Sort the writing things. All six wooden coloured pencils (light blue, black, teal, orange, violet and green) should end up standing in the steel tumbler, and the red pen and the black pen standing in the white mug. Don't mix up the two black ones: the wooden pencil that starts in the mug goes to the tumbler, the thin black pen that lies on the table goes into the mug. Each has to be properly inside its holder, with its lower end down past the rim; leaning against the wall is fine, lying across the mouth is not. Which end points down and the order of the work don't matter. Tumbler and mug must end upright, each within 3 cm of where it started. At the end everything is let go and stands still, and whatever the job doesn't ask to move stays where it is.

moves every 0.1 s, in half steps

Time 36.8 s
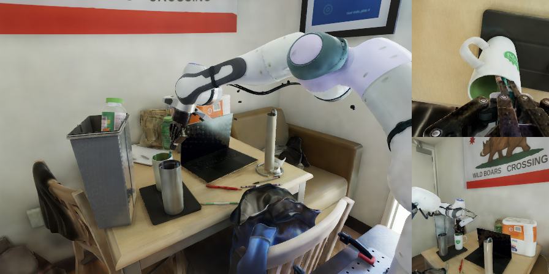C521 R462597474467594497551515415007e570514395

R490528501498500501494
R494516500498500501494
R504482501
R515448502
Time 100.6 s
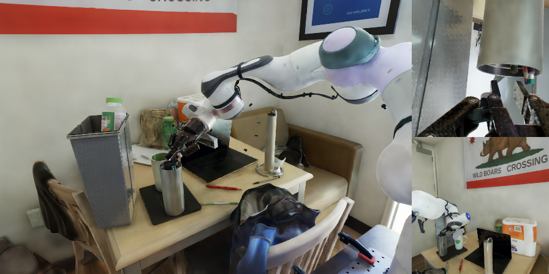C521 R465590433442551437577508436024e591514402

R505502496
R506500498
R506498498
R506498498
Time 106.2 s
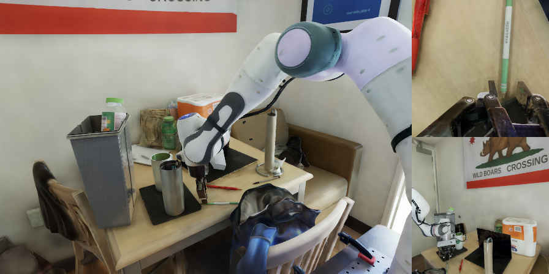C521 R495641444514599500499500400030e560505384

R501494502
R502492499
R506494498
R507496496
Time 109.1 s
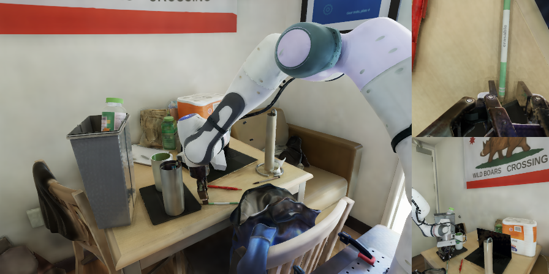C521 R496642443515599499499499400030e560505384

R488532514
R486534515
R484534517
R485534519
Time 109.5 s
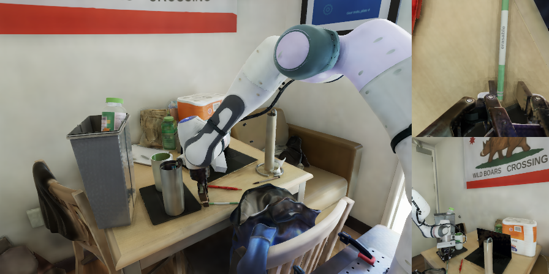C521 R496644442516599499500499400030e560506385

R483536520
R484536522
R484536522
R500500500500500500500
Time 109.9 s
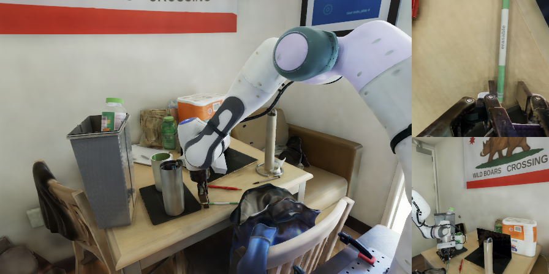C521 R496645442516599498500498400030e560507385

hold
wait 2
R500500500500500500470
R500498500500500500470
R500498500500500500473
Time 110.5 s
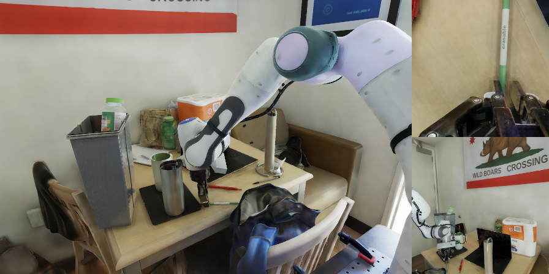C521 R496645442515599498500498400013e560507385

R502498499500500500482
R501486502500500500492
R500472506500500500493
R500442515500500500493
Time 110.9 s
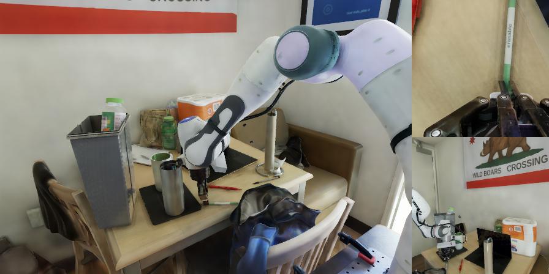C521 R496643443515599499500499400007e560506384

R500416521499500498494
R501390523
R499374523
R496382514
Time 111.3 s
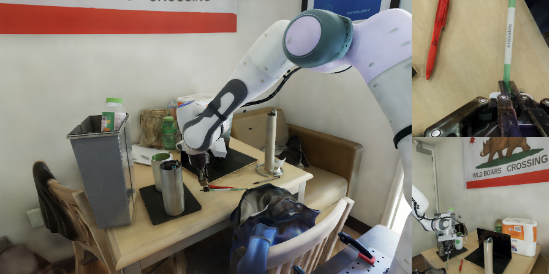C521 R497628446517599500499500400007e563499382

R493396506
R494436500
R493470498
R493496496495500504494
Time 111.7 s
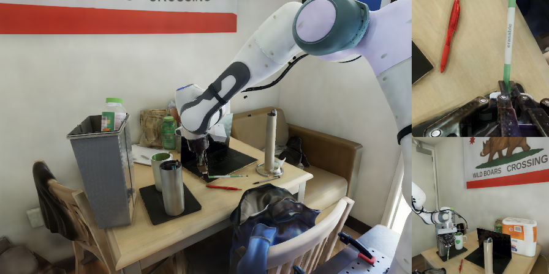C521 R497616447517599501500501400007e566494378

R493508496495500504494
R493508496495500504494
R493508498495500504494
R492506500
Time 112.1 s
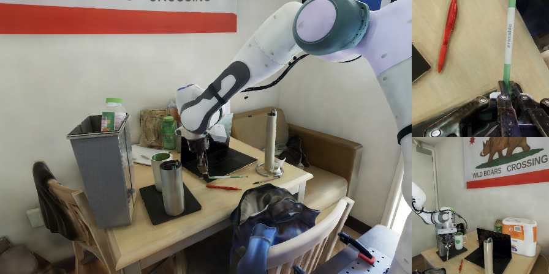C521 R497617447516599499499499400007e566494378

R494506502
R495506504
R495504504
R493502506
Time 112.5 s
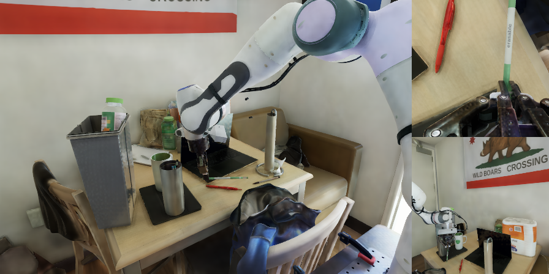C521 R497617446516599498499498400007e566494379

R493500506
R493500506
R497500503
hold
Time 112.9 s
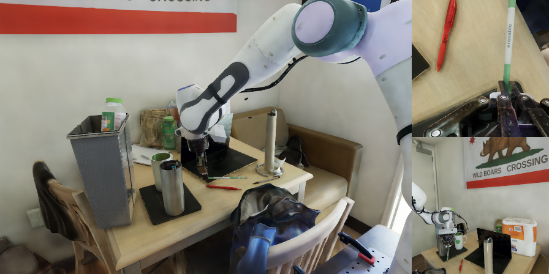C521 R496617447515599498499498400007e566495379

hold
hold
R495478497498498507494
R491458497498496513494
R481416493494492527494
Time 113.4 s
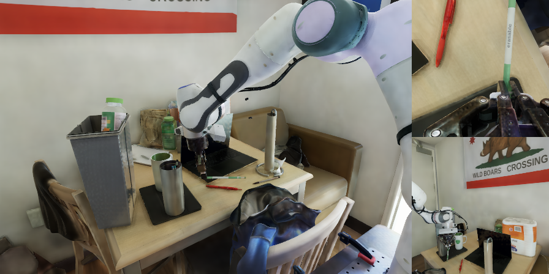C521 R494615447512599496501496400007e567494379

R479378492492490536494
R481348487492488544494
R486336481494488548494
R490342474494486548494
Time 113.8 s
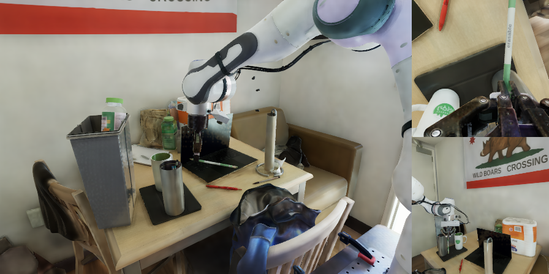C521 R487595447488599490508490401007e575487376

R491352471494486548494
R489372470494486548494
R486386469493488546494
R484402469493488546494
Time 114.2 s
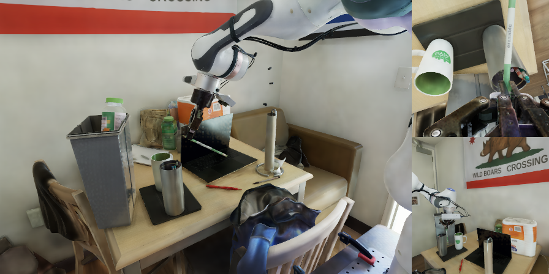C521 R482573445462591483517488402007e583480370

R484414469492488544494
R482424468490486545494
R482432468490486545494
R481440466490486545494
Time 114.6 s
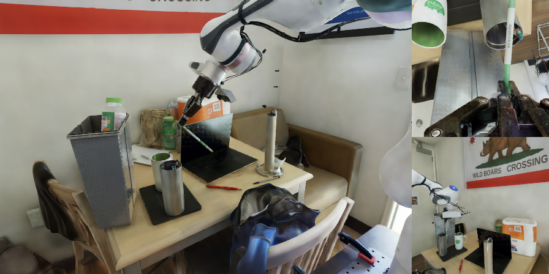C521 R475560443441576475527490404007e587478368

R479448467490486543494
R479456465488486543494
R475462466489486545494
R472470469487486546494
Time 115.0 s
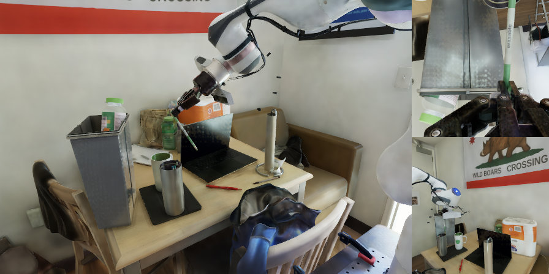C521 R470550439425558467535493407007e590479370

R469478472487484546494
R467488472485484548494e509528543
R465494473485484548494e505536553
R464514477487486546494
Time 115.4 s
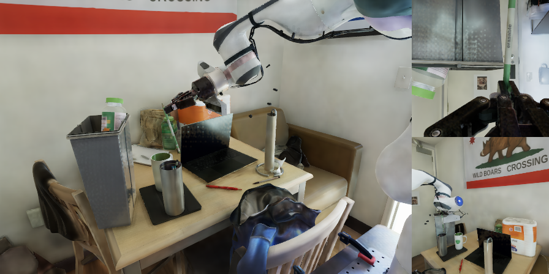C521 R464547435416535459543497410007e591482375

R467534481488486543494
R475558487490490530494
R484576490493492519494
R492586494494494508494
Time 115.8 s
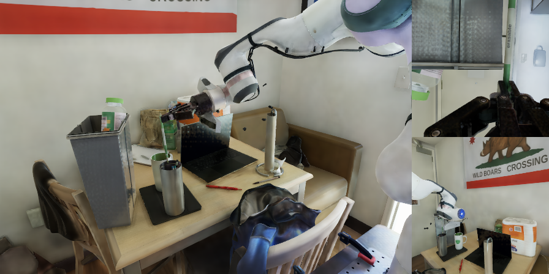C521 R461555434413520454547501412007e592490384

R493590496
R494596495
R495604497
R495610497503498495494
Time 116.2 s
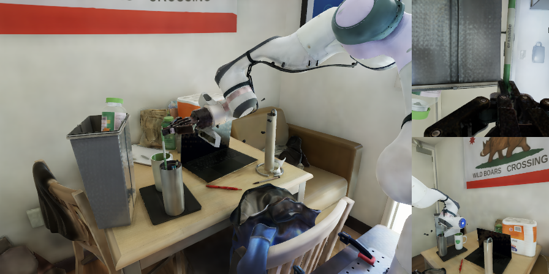C521 R461567434413515453547500412007e592496391

R495610497504498493494
R495588497504498493494
R495578497504498493494
R498568499505498490494
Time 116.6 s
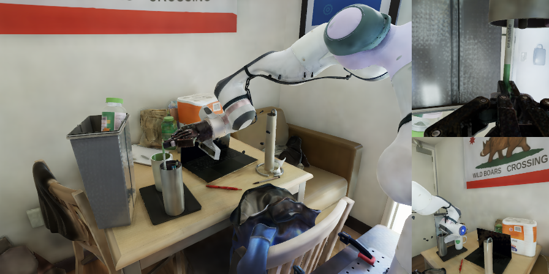C521 R461577434412514454547500412007e591502395

R497564497505496490494
R499560496505496490494
R498552494505496490494
R498550494505496490494
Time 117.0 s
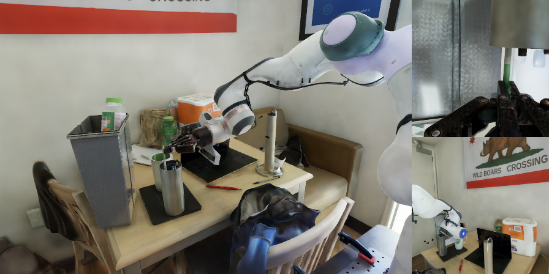C521 R461583435413515454547500412007e590505397

R498546494505496490494
R498544494505496490494
R500544494505496490494
R500544494505496490494
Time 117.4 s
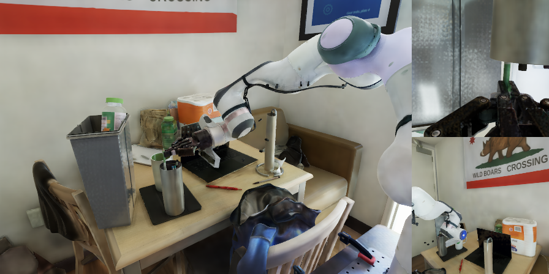C521 R460586435413515454547500412007e590507398

R500540494503498491518
R500534492503498491518
R500530492503496491517
R500526492505496490508
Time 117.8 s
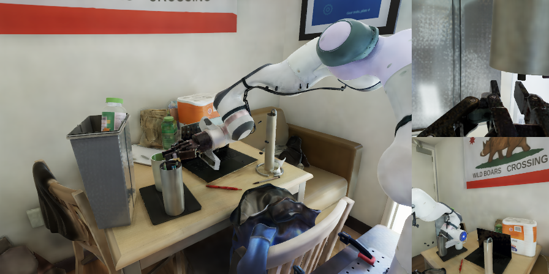C521 R460588435413515454547500412025e589508398

R500524492505496490500
R502524491505496490500
R502520491504498493500
R500512494502498493500
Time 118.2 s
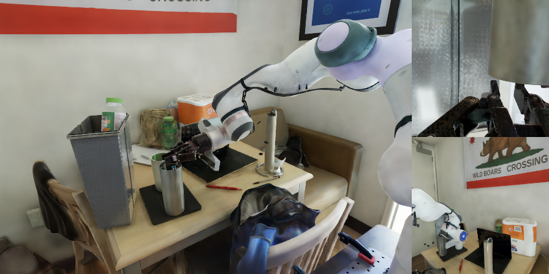C521 R460590434413518453548501412025e589509398

R503504497
hold
R504496501
R504496501
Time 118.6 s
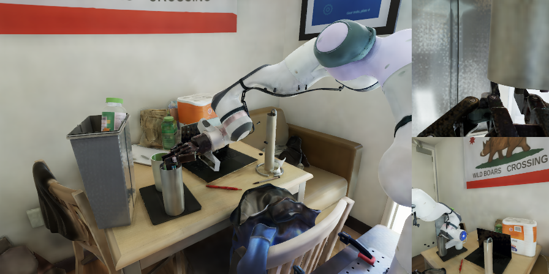C521 R460591434414519453548501412025e588509398

R504496499
R501496498
R501498498
R501498496
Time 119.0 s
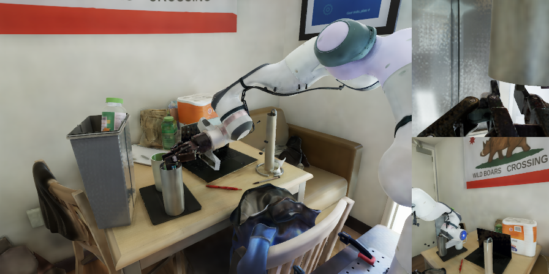C521 R460590435414519453548500412025e588508398

R501500496
R503502495
R503502495
R503502495
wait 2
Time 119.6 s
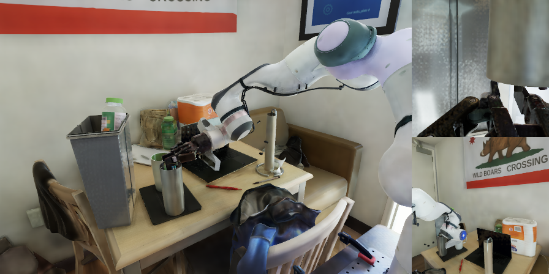C521 R460591434414520453548500412025e588508398

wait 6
R501474502
R501448502
R520438511507500488500
R539434518511502476500
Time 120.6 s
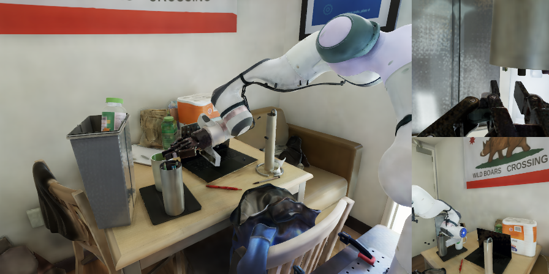C521 R461586435415523453548501412025e588504396

R562462525516502462500
R576494529520502454500
R581522532520504450514
R578538531522504447514
